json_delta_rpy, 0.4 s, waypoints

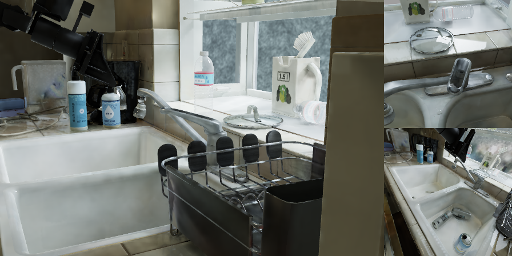R 514 -96 225, 88 -21 -42, -23 -97 0, 74. Camera 230 -1050 320, 46 86 -21, 88 -47 0

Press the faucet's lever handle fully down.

{"arm": {"position": {"x": 1.1, "y": 0.0, "z": 0.6}, "rotation": {"roll": 0.2, "pitch": 0.1, "yaw": 0.0}}}
